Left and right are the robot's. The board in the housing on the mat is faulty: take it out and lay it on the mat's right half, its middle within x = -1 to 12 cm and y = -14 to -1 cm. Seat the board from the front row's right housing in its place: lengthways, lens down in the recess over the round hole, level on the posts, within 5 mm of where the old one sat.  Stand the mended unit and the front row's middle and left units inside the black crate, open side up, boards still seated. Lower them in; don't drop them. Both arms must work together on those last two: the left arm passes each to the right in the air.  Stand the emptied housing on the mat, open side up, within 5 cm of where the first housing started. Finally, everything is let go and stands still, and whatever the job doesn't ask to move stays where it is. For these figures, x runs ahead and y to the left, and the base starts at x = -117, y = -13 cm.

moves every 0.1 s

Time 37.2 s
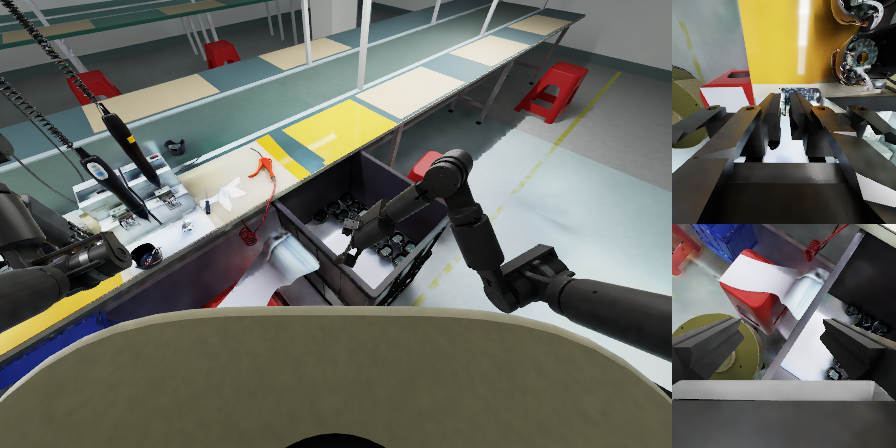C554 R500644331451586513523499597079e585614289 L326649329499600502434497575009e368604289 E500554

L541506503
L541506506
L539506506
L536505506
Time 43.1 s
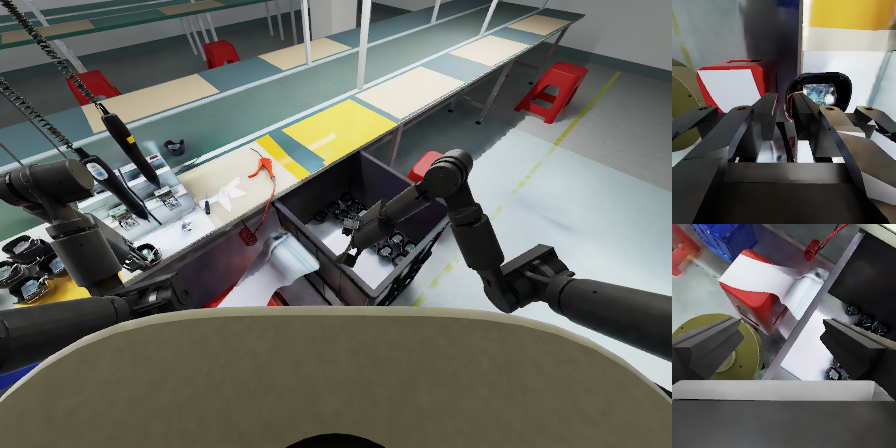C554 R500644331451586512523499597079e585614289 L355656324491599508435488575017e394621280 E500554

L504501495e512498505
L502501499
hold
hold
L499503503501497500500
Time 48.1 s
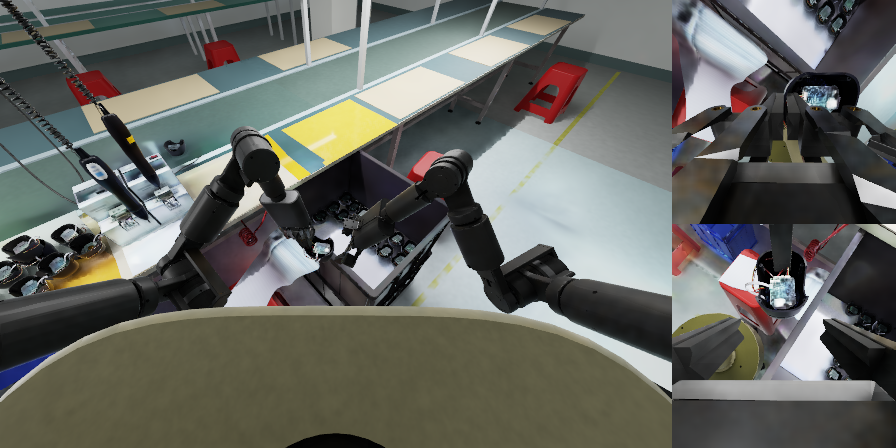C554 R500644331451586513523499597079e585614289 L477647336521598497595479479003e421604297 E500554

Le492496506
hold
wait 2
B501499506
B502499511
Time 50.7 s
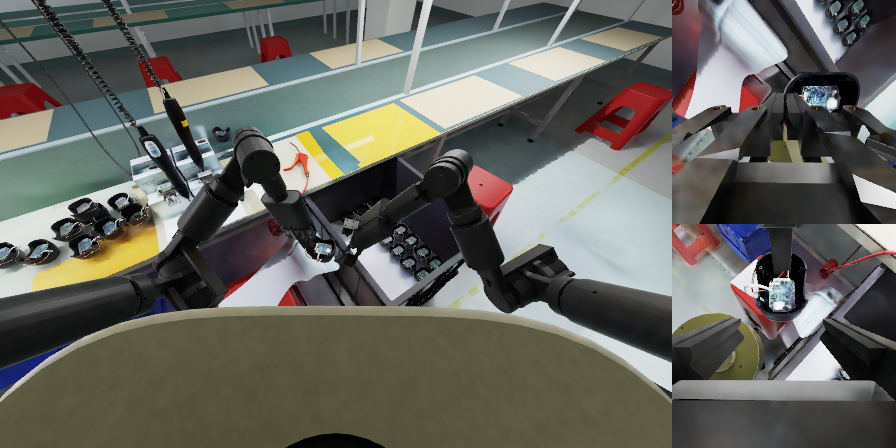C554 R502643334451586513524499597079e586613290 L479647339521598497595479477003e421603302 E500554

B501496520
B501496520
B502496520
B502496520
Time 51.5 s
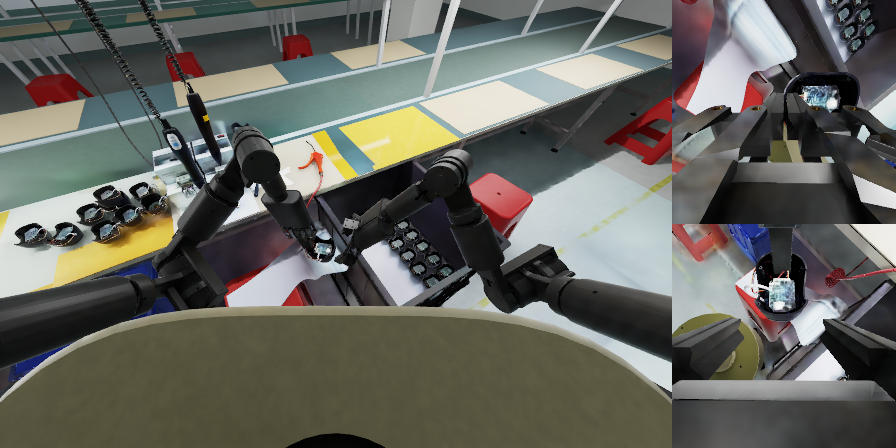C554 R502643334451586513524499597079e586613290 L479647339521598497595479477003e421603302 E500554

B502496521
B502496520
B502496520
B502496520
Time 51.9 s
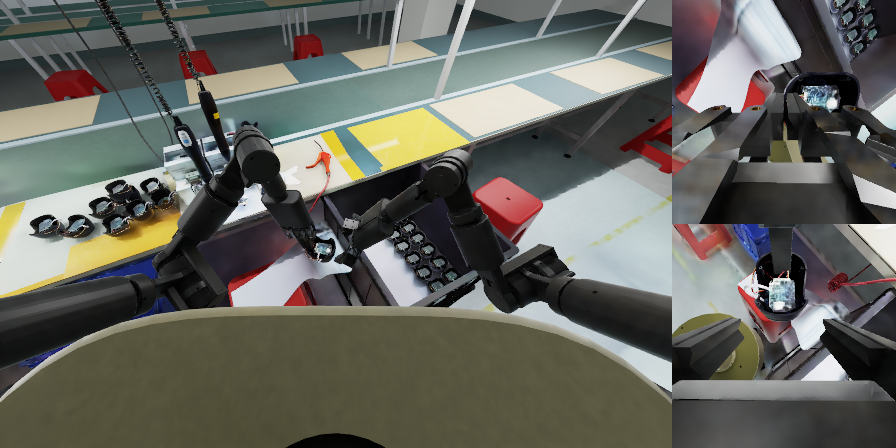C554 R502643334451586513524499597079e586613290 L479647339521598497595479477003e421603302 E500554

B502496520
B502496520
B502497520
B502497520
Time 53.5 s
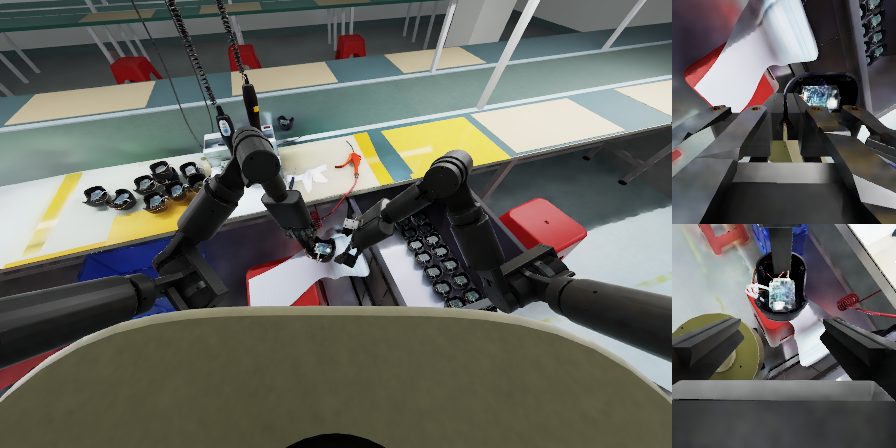C553 R503644335451586513523499597079e588614292 L480648340521598497595479478003e422604302 E500554

B503496521
B502497520
B502497520
B502498515
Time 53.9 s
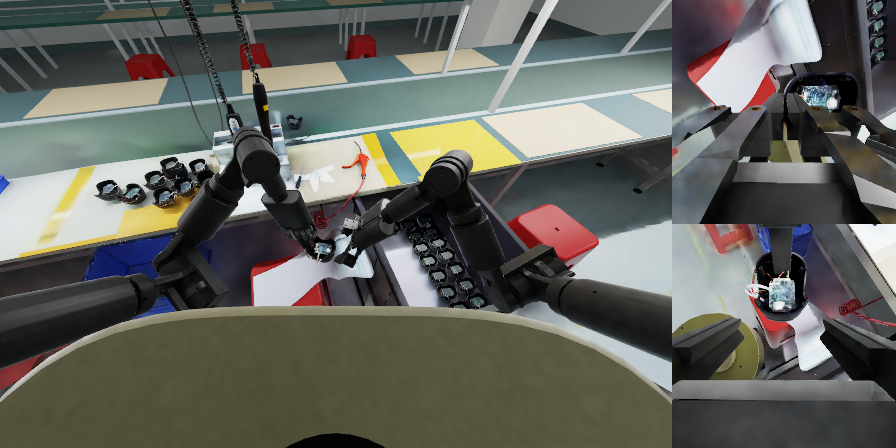C553 R503644335451586513523499597079e588614291 L480648340521598497595479478003e422604302 E500554

B502498509
hold
hold
hold
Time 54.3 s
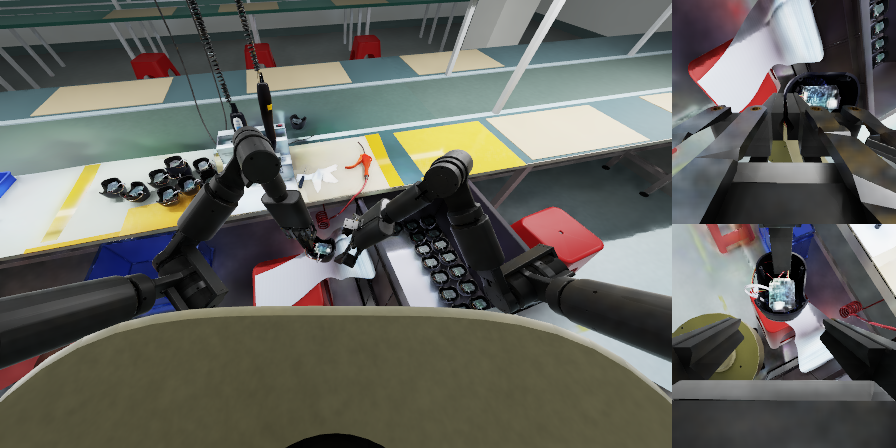C553 R504644335451586513524499597079e588614291 L481648340521598497595479477003e422604303 E500554

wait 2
R496505501
R492511502499499500500
R485516503499498500500
R480520504
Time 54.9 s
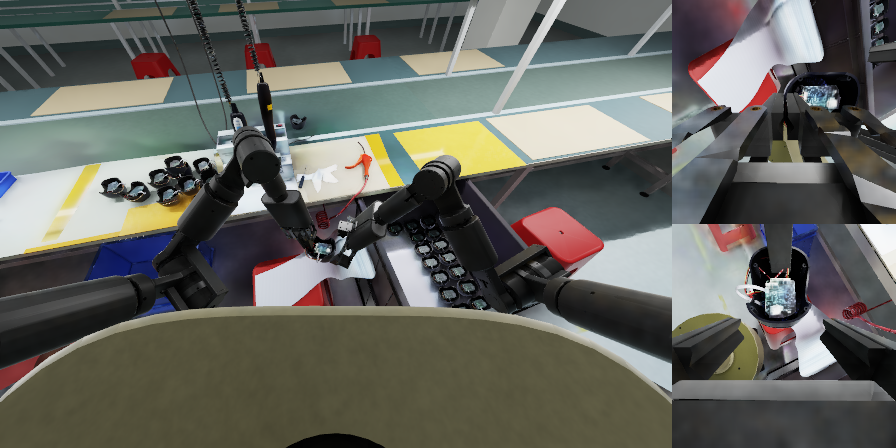C553 R499650336451586512522500597079e586614290 L481648340521598497595479477003e422604303 E500554

R477515504
R476510504
R479506504
R484504503
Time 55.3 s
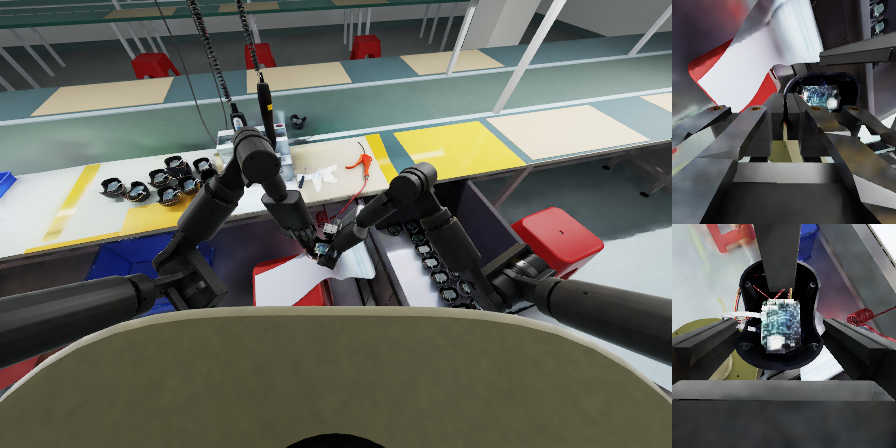C553 R490654338451586511522500597079e580613290 L481648340521598497595479477003e422604303 E500554

R491502501500499500495
R498501500500499499495e502497504
R500500501500500500495e503498504
R499499500500500500495
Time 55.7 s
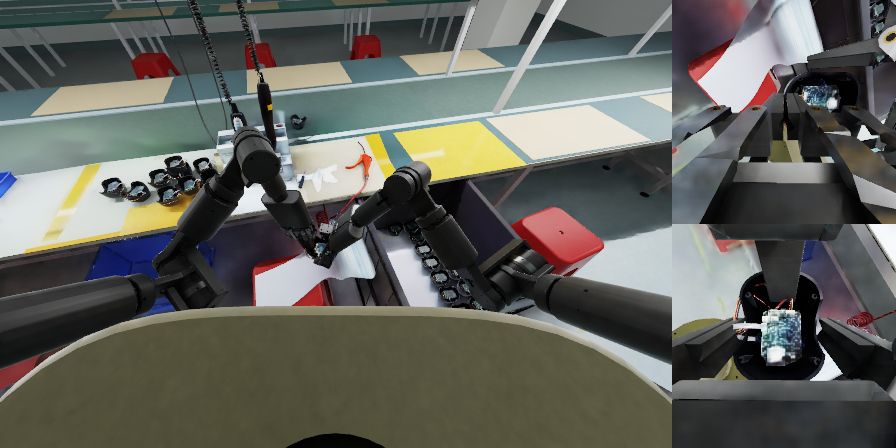C553 R489654338451586511521499598073e579612291 L481648340521598497595479477003e422604303 E500554

R500500500500500500495
R500500500500500500495
R500500500500500500495
R500501500500500500495
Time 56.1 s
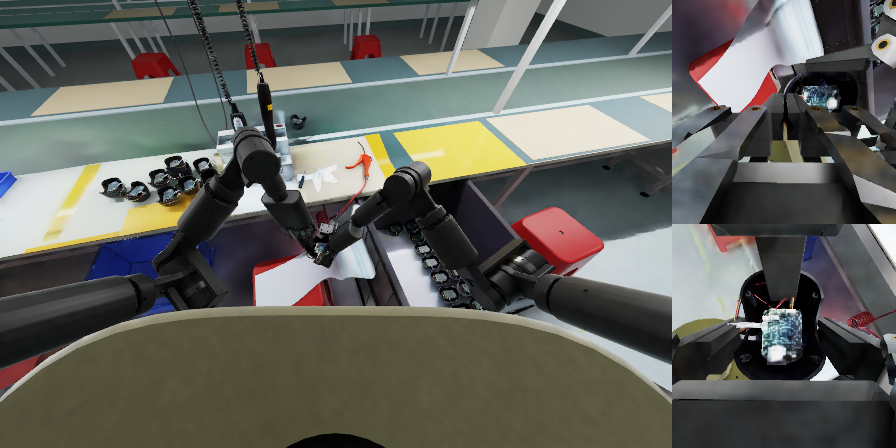C553 R489654338451586511521500598068e579612291 L481648340521598497595479477003e422604303 E500554

R500500500500500500495
R500500500500500500495
R500501500500500500507
hold
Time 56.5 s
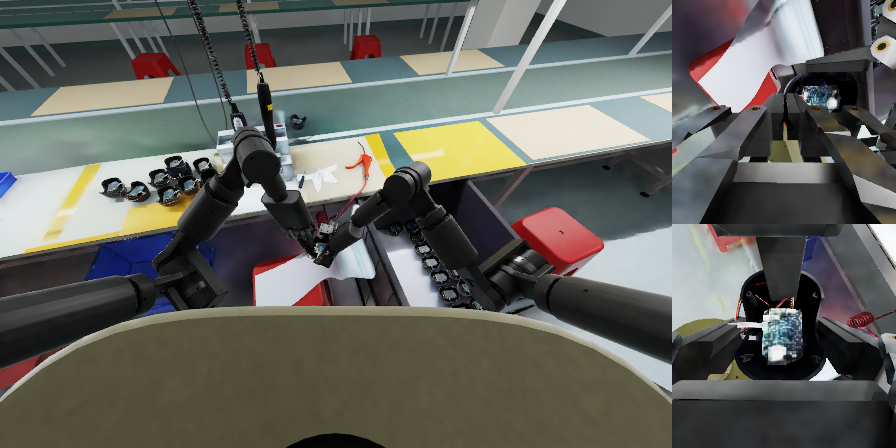C553 R489654338451586511521500598067e579612291 L481648340521598497595479477003e422604303 E500554

hold
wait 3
L500500500500500500514
L500500500500500500514
L500500500500500500510
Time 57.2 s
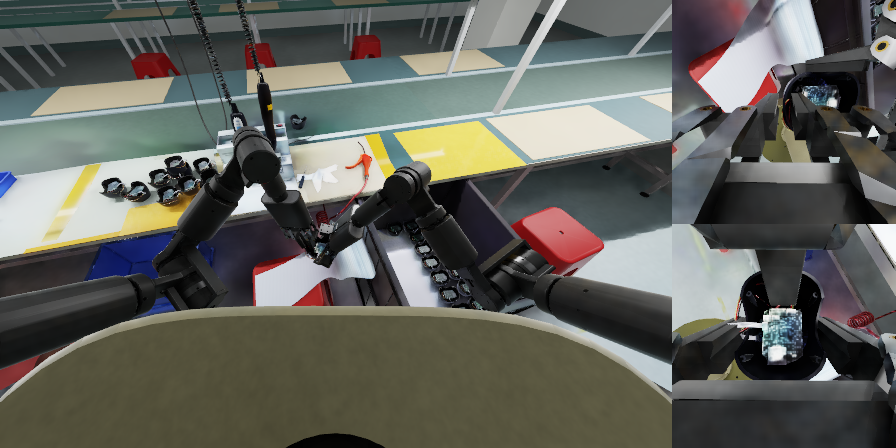C553 R489654338451586511521500598067e579612291 L481648340521598497595479477014e422604303 E500554

hold
hold
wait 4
L499495500
L497489500
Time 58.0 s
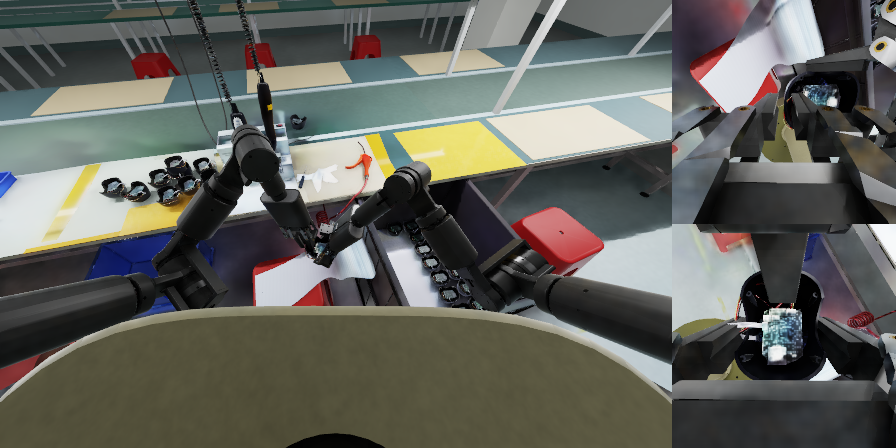C553 R489654338451586511521500598067e579612291 L480646340521598497595479477015e421603303 E500554

L490482504500498500500e485486513
L484477508500495500500e479482517
R506501500 L469487520500489500500
R513501500500499500500e516501504 L459499529500484500500
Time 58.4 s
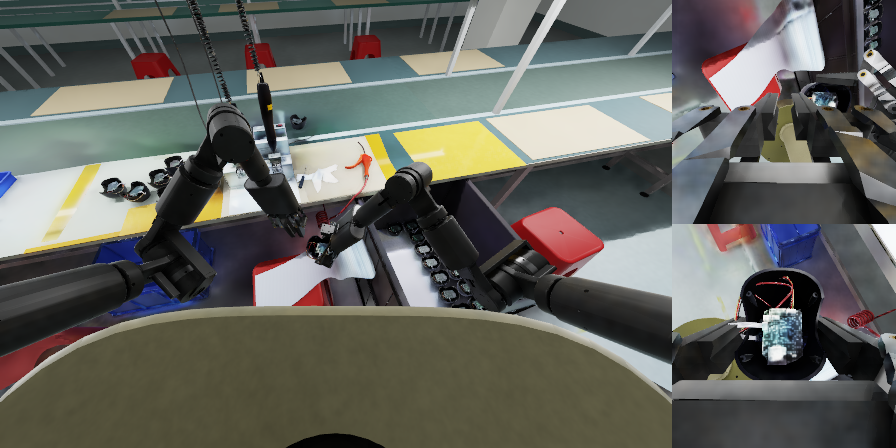C553 R490655338451587511522500598067e580612291 L473639344522598499597478486015e415598308 E500554

R527503500500497500500e527504504 L452503534500481500500
R540505501500496500500 L450504535499479500500e466497503
R552507501500496500500 L449504535499479500500e467495503
R561507500500495500500 L448503535500480500500
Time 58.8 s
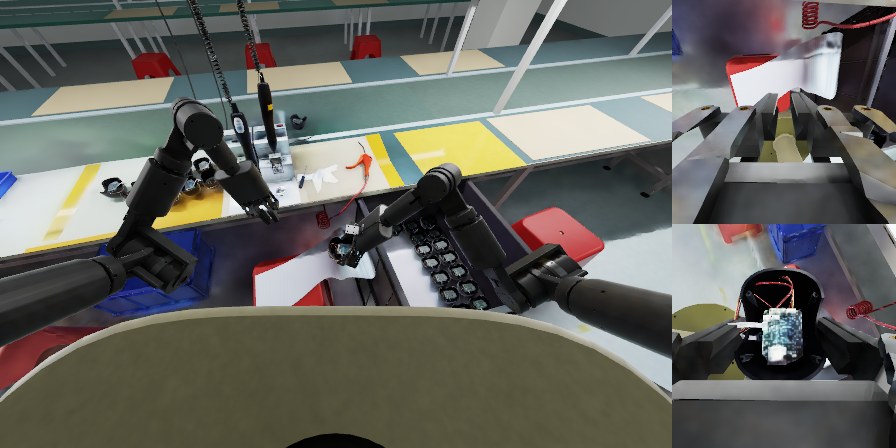C553 R509656338450586508514499599067e597615291 L449641360521598504596478520015e401597309 E500554

R564508500500495499500 L449504535500480500500
R565508501500495499500 L449504535500479500500
R566508501499495500500 L448503535500479500500
R565507500499495500500 L449503535500480500500
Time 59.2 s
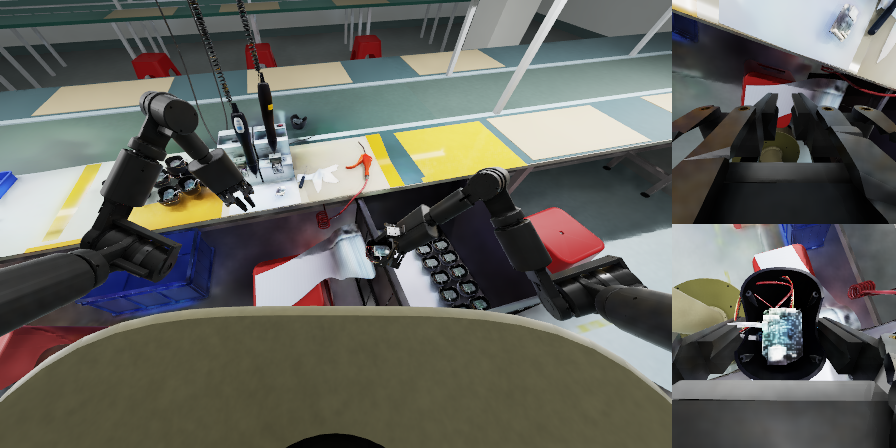C553 R537659338450586503505500600067e618615287 L428643376519598510585479548015e392594310 E500554

R565508500500495500500 L449503535500479500500
R564509500500495500500 L449503535500479500500
R558522498499495500500 L448503534500479500500
R553534496499495500500 L448503533500478500500
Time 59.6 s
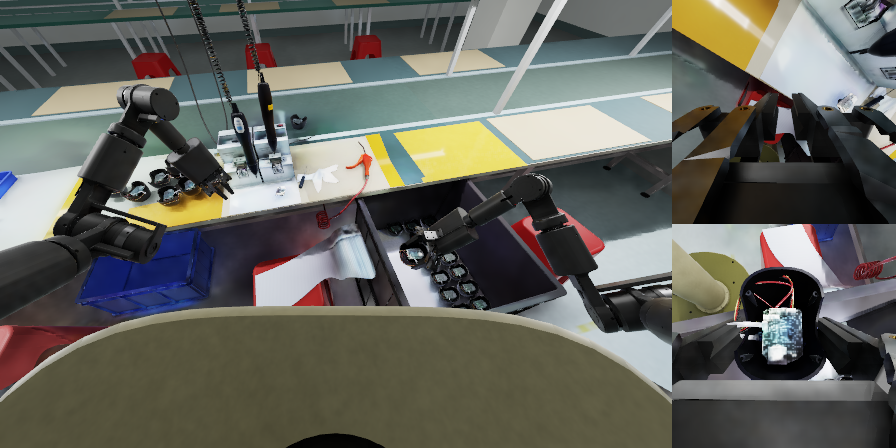C553 R563666337450586499496499600067e634614280 L406645391515598515565479573015e386585313 E500554

R537548494 L448505530499473500500
R521558492 L449504527500470500500
R510563490 L453505522501467500500
R504565490 L454508518501464501500
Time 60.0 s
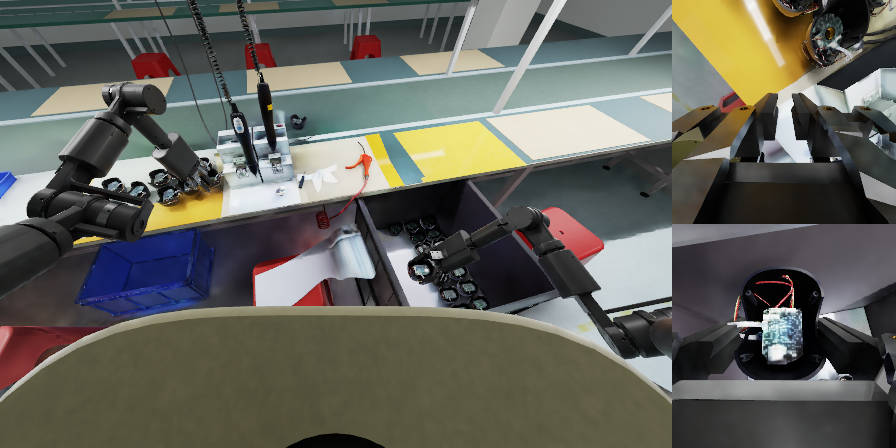C553 R572688335450587498495499600067e637618271 L387647401507598520528479594015e384576315 E500554

R502564491 L458507514503465501505
R502563491 L460508511505465500505
R502563490 L467508509505471500505
R501563491 L472507507505477500500
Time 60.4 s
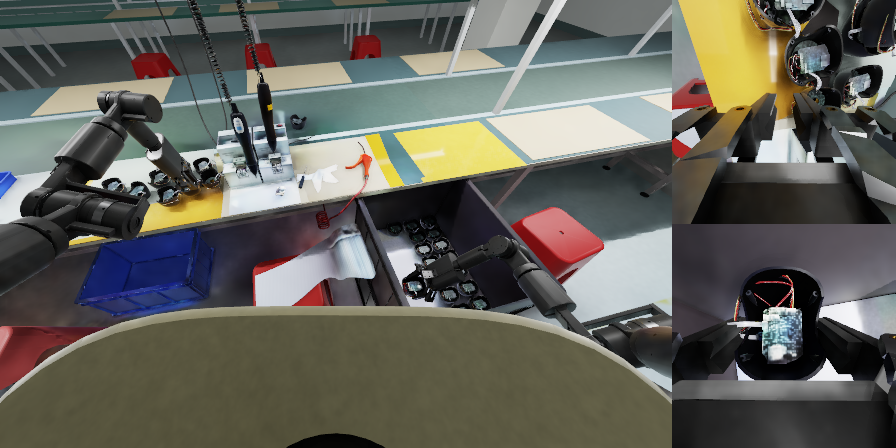C553 R573719331450586498495499600067e629624267 L369650408494596527474472592019e382576315 E500554

R500560493 L481504504503485500500
R501559493 L488503502502491500500
R499552496 L495502501501495500500
R498545498
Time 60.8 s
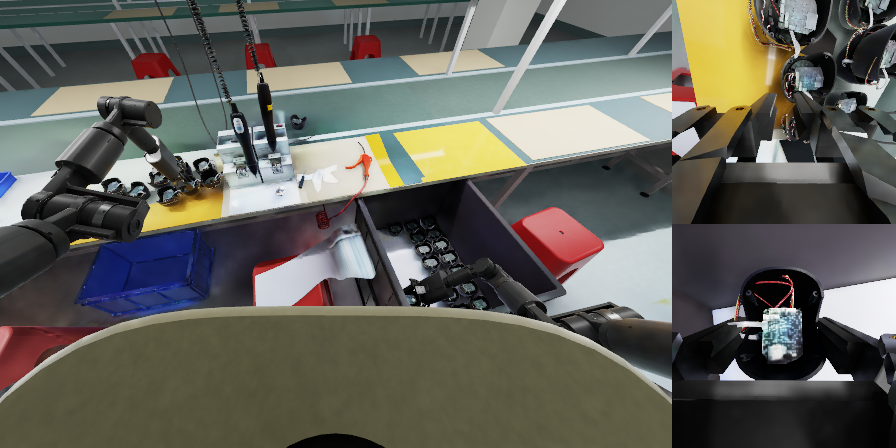C553 R574742327450587497494500600067e618626272 L365651409491595529463470588019e382577314 E500554

R498541499
R497538502
R497529504
R497519501
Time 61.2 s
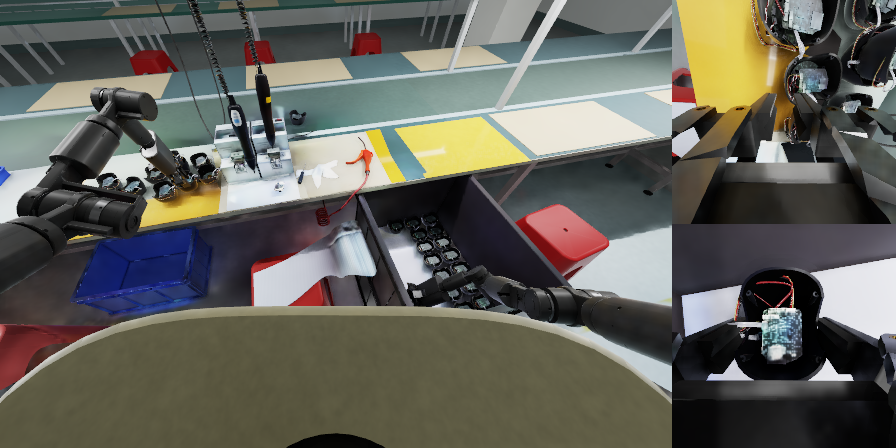C554 R573752327450587497493500600067e609620288 L363648405490596528461471587019e381576313 E500554

R500511500 L500497500
R500504500 L500493500
L500491500
L500493500
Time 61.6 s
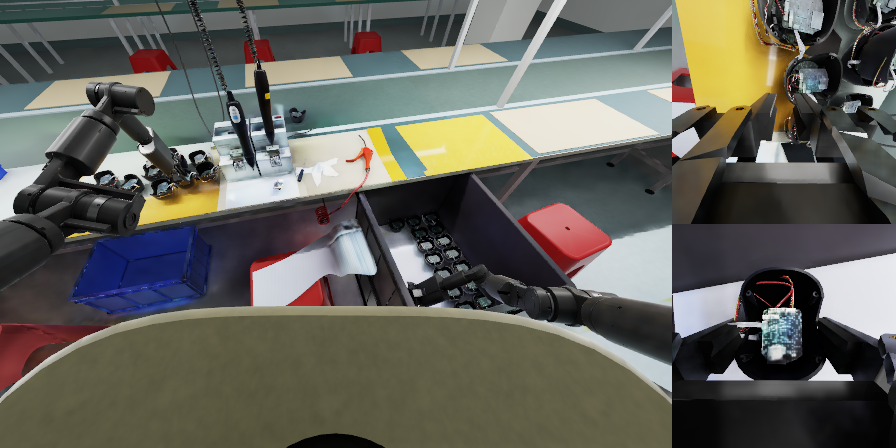C554 R569750326450587496493500600067e605618286 L359643402490595528461470587019e378573310 E500554

L500495500
L500497500
L500498500
hold
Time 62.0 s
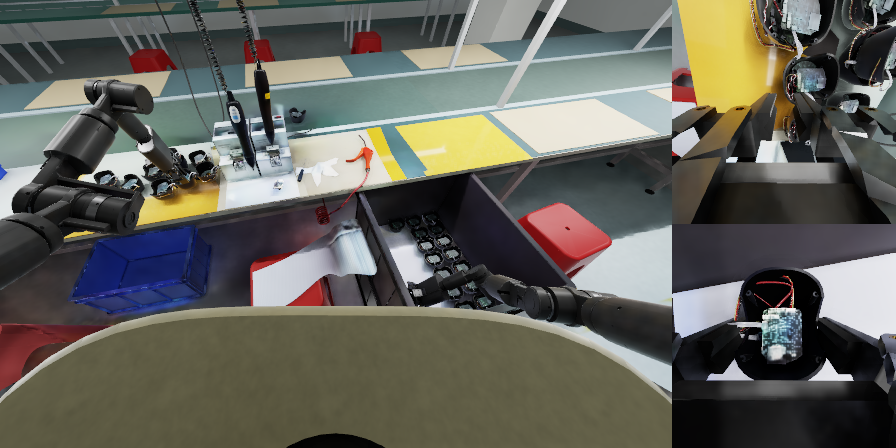C554 R570750326450587496493500600067e605618286 L359642402490595528461470587019e378572310 E500554

hold
R500501500
R500503500
R500503500
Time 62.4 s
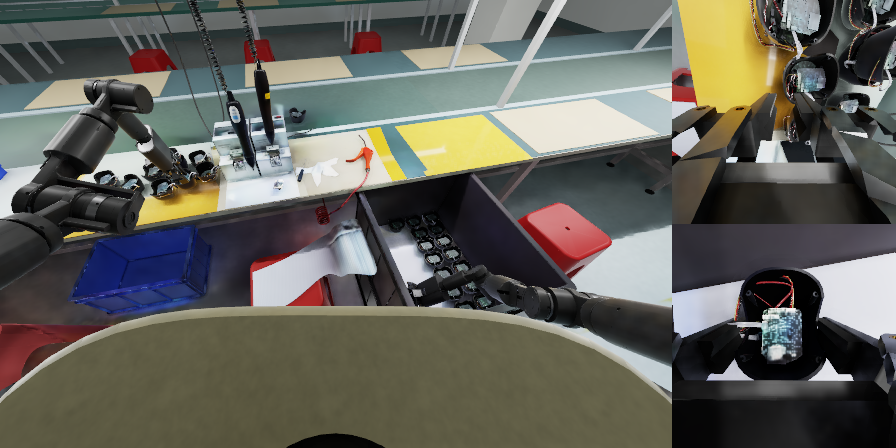C554 R569750325450587497493500600067e605619286 L359642402490595528461470587019e378572310 E500554

R500504500
R500504501
R500504500
R500503500
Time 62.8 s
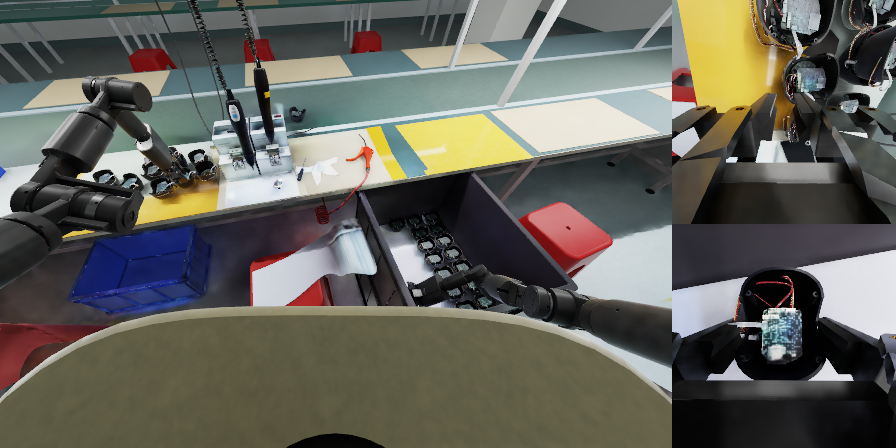C553 R568751327450586497495500600067e603619287 L359642407491595528462470588019e376573315 E500554

R500504500
R500504500
R500500500
R500500500
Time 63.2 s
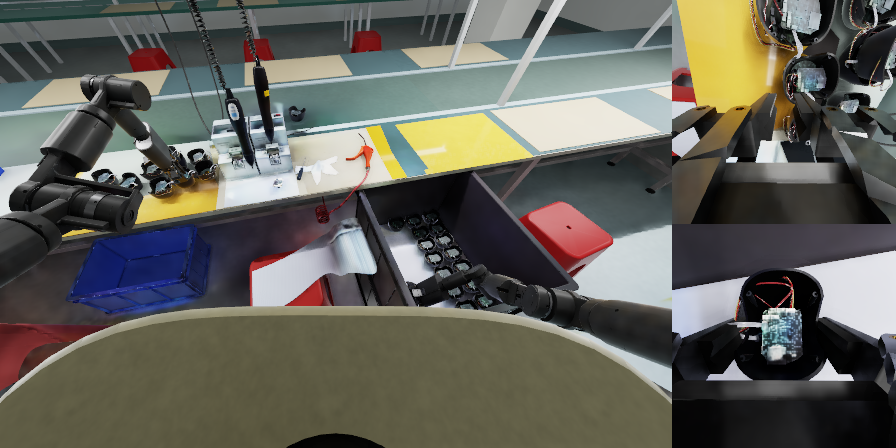C553 R568751327449586497494500600067e603619287 L359641407491595528462470588019e376572315 E500554

hold
hold
R500501500500500500514
R500501500500500500510
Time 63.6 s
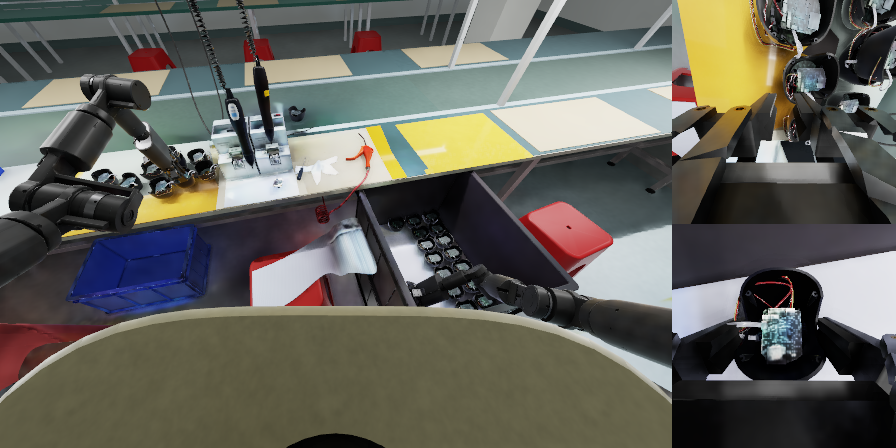C553 R568751327450586497494500600071e603619287 L359641407491595528462470588019e376572315 E500554

R500500500500500500509
hold
hold
hold
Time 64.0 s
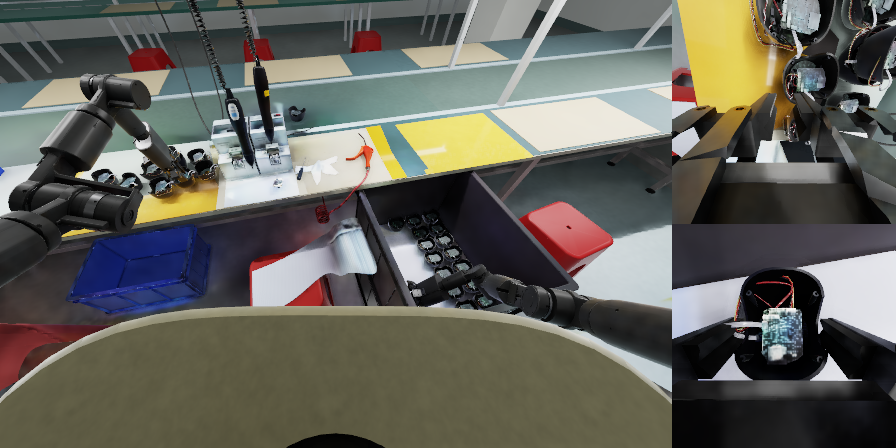C553 R568751327450586497494500600075e603620287 L359641407491595528462470588019e376572315 E500554

hold
hold
hold
hold
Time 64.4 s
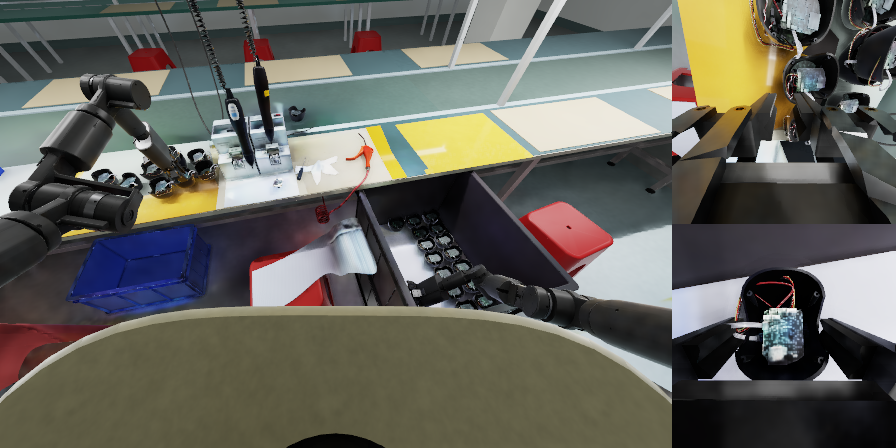C553 R568751327450586497494500600075e603620287 L359641407491595528462470588019e376572315 E500554

hold
L495505498
L490509497
L488510497
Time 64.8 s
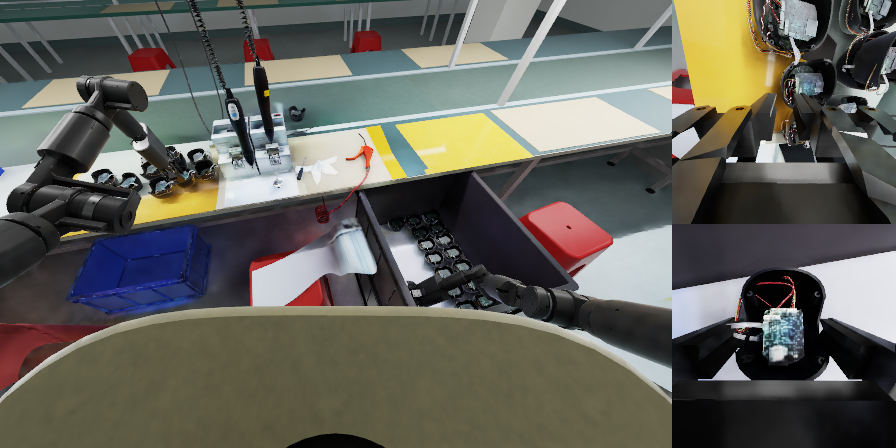C553 R568751327450586497494500600075e603620287 L357642407490595529462470587019e375573314 E500554

L488510497e495500499
L493506498e497498500
L498502500
hold
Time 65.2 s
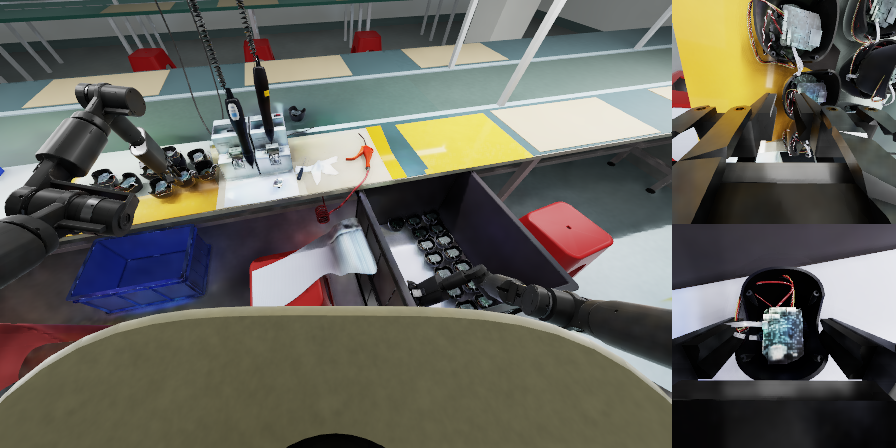C553 R568751327449586497495501600075e603620287 L354645406490595528462470587019e374574313 E500554

hold
hold
hold
hold
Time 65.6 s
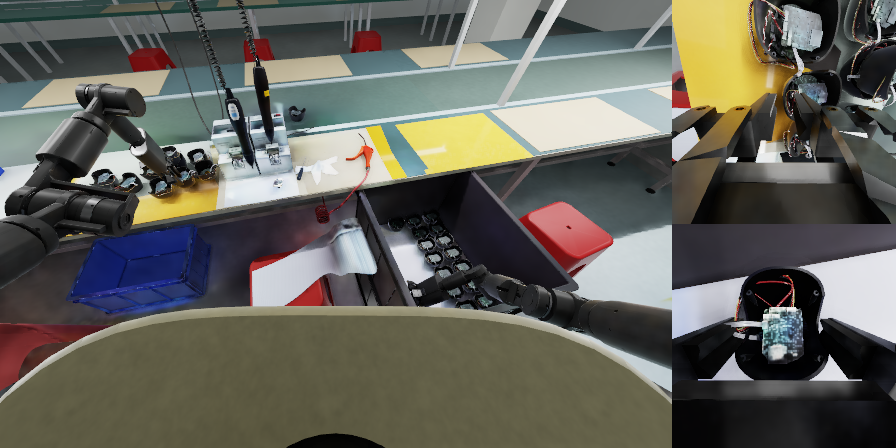C553 R568751327449586497495501600075e603620287 L354645406490595528462470587019e374574313 E500554

hold
R501499500 L500503499
L501506499499500500500
R501497500 L500510500e501500500
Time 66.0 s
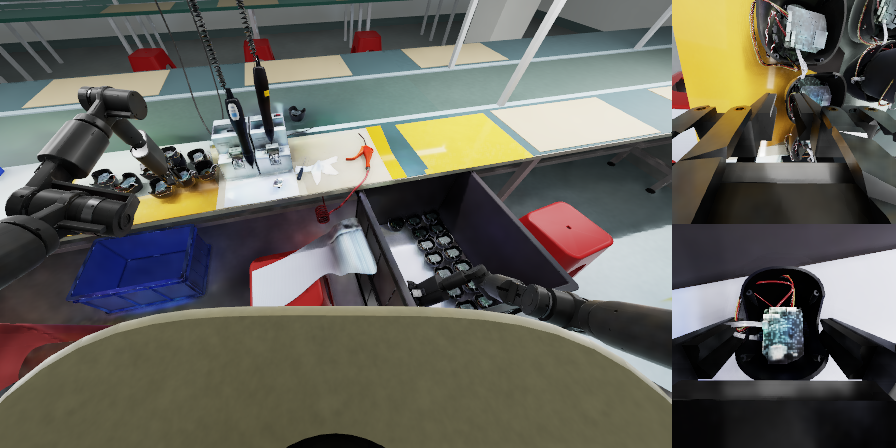C553 R568751327449586497495501600075e603620287 L354647406490596528462471588019e374574313 E500554

R502496500 L499511503501500501500
R503495501 L499511502
R504493501 L499511501501500500500
R505492500 L499505501501500500495
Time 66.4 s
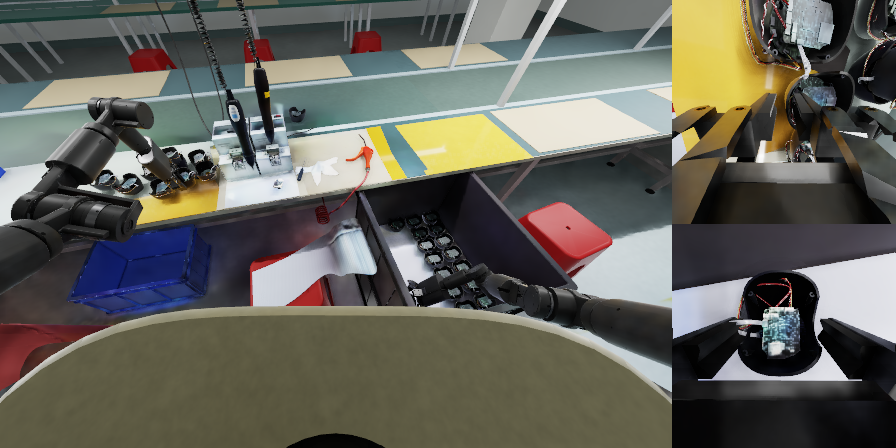C553 R569750327449586497494500600075e604619287 L353652407490595529462469587019e374577313 E500554

R505492501e505520467 L499502500500500500495
R505489500e507527460 L500499500500500500495
R504491496 L500501500500500500495
R507491497 L500501500500500500495
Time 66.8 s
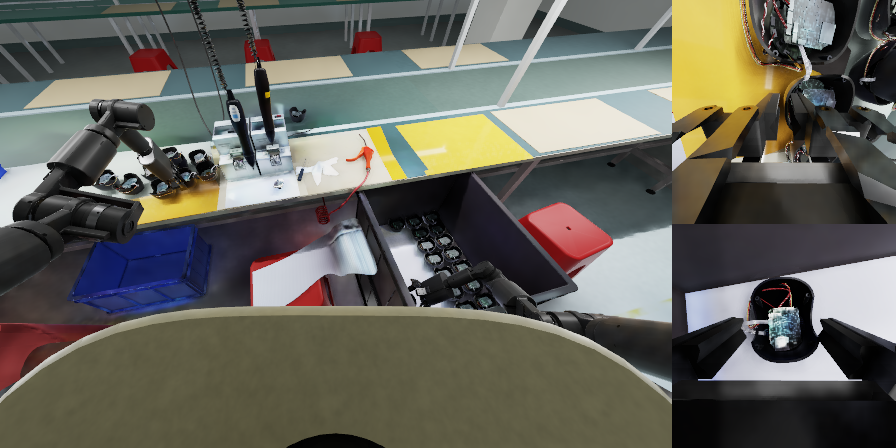C554 R572745326449586496493500600075e608625275 L353652402489595529461469587010e375576308 E500554

R507489500 L500500500500500500495
R506491499 L500500500500500500495
R505493499 L500500500500500500495
R502497499
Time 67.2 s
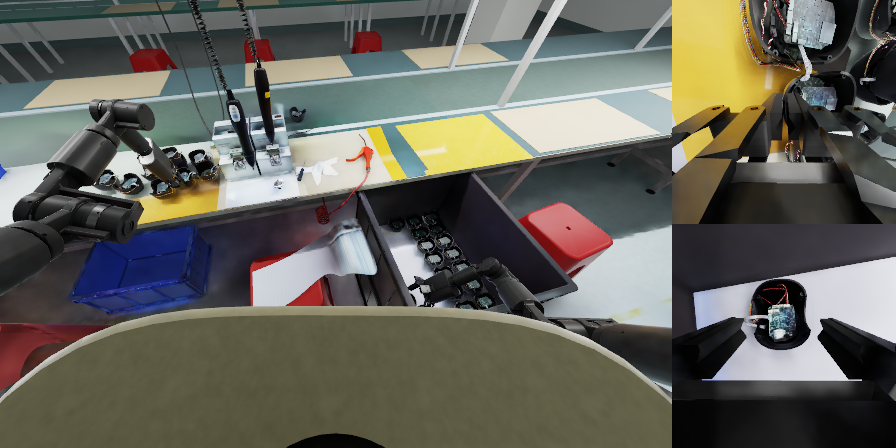C554 R574741326450586497493500600075e611627271 L353652402489595529461469587004e375576308 E500554

hold
hold
L500500500500500500507
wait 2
R500494501 L500495500
R499488502 L500489500
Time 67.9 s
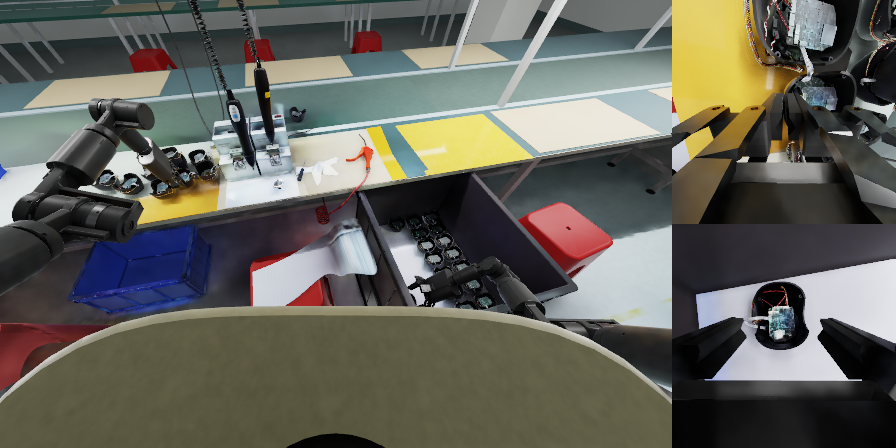C554 R574739327450586497493500600075e612627270 L353651401489595528461470587004e375576308 E500554

R498477503 L500477500
R497467502 L501466500
R496455503 L507468499500505500500
R495446504 L514473497499509500500
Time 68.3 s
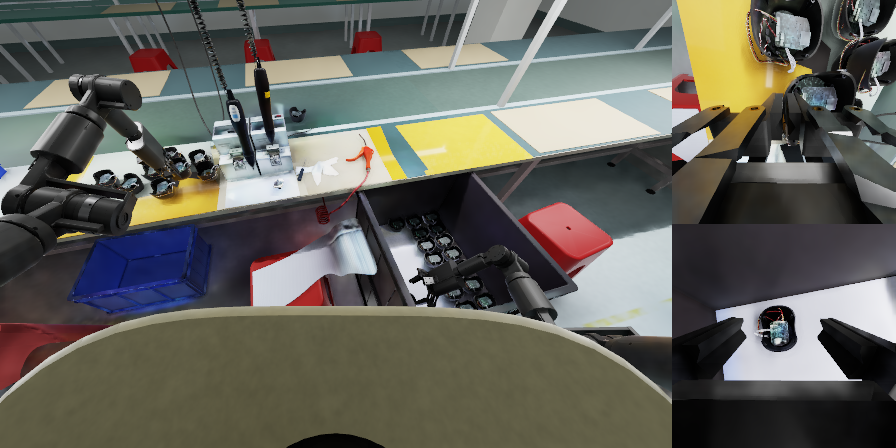C554 R572723330449586497495500600075e614629265 L356639406491595529467470589005e373573314 E500554

R495443505 L521483494498520500500
R495442506 L526491492498531500500
R495442506 L531497490497533500500
R495441506 L533499489496534501500
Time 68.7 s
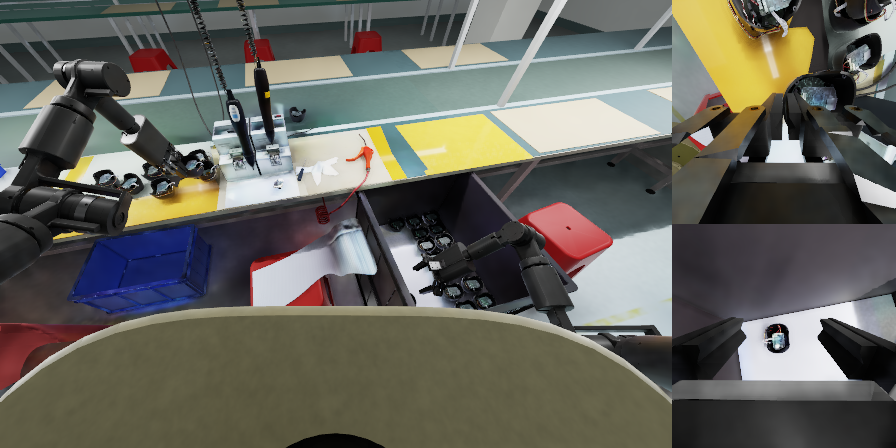C554 R569698332449586497495501600075e619627266 L367635402503596526511474596005e372573313 E500554

R495440507 L536499488497535500500
R495441507 L536499487497534500500
R493441507 L537499485497534500500
R492441506 L539499484497534500500
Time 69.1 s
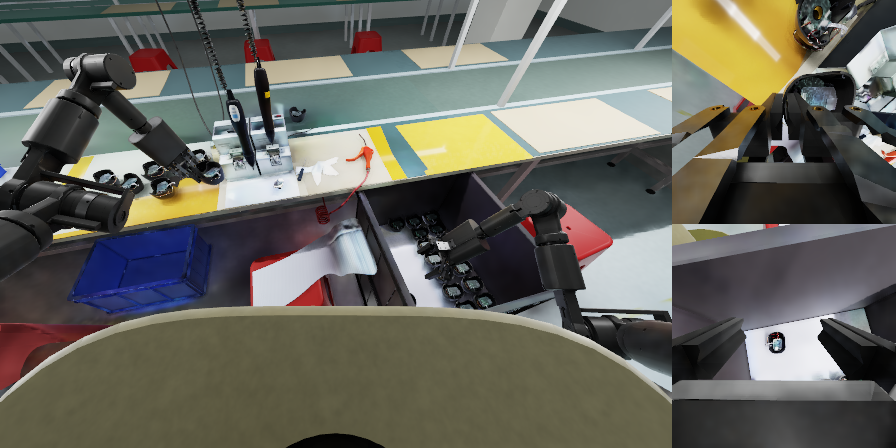C554 R566672334450586497495501600075e619623274 L383635396515598516560478577005e374572314 E500554

R482444506502501500500 L546500478498527500500
R472448504 L552501473499521500500
R459458501501503500500 L553504469499519500500
R450467500500507500500 L553503468500518500500
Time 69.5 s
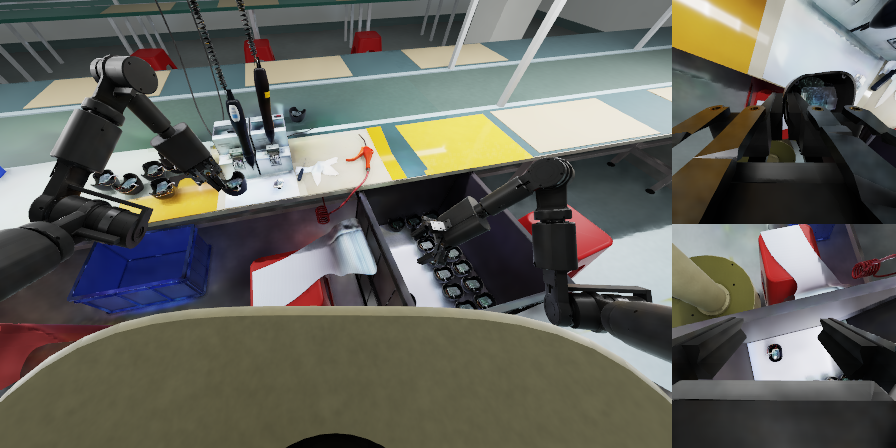C554 R555652336449586500500499600075e613619284 L402634386518598510580479556005e378578314 E500554

R445475499500507500500 L552504467500517500500
R442481498501506500500e464496512 L552504466500517500500
R442483497501506500500e464495510 L552504467500517500500
R442482497501506500500 L552504467499516500500e529519496
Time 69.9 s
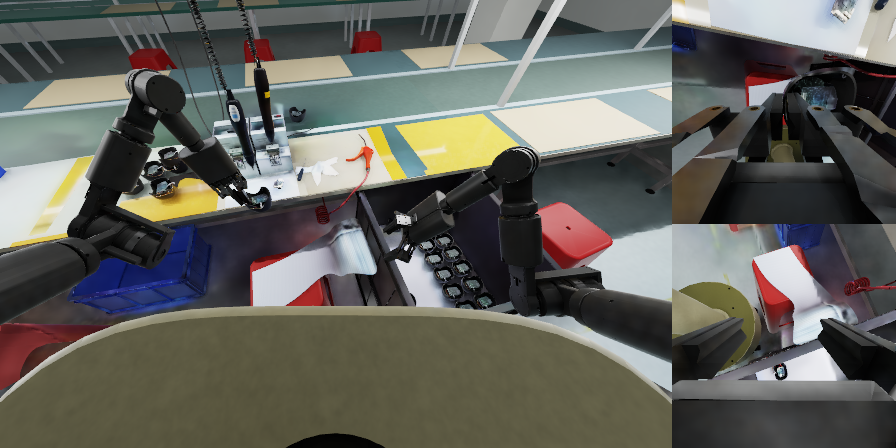C554 R528643335450587506512500599075e595617289 L427635370520598505593479531005e388589312 E500554

R442482497500506500500 L552503467499516500500e532517496
R443483497500506500500 L553503467500517499500
R451485498501505501500 L553503467500517499500
R460488498501504501500 L552503467500517500500
